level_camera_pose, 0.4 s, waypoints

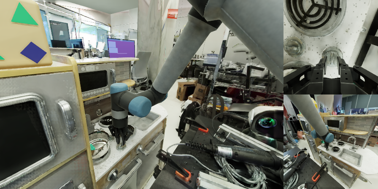R -90 443 468, 1 100 0, 93 -1 -37, 22. Camera 484, 1 36 93, 100 -4 0
R478611367501600500593499463022

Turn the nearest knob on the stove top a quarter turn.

R478612367501600499593499463012
